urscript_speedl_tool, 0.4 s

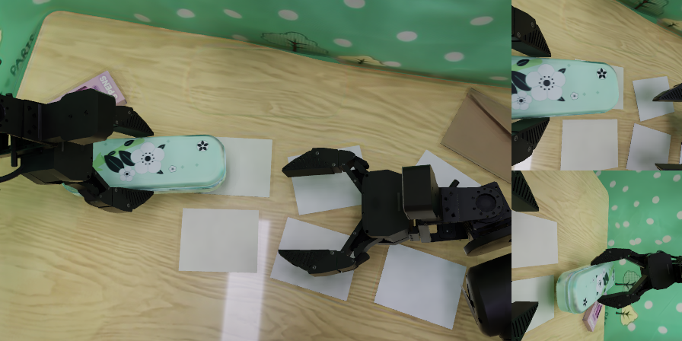R 25 698 159, -93 37 5, 6 2 100, 103. L -149 700 226, 50 86 14, 3 14 -99, 76. Camera 766, 0 96 30, 100 0 0

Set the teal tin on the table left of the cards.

speedl(in_tool([0.005, -0.012, 0.098, 0.25, 0.05, -0.12]), a=5) # right
rq_move(11) # right
speedl(in_tool([-0.083, 0.076, -0.033, 0.04, 0.00, -0.06]), a=5) # left
rq_move(173) # left
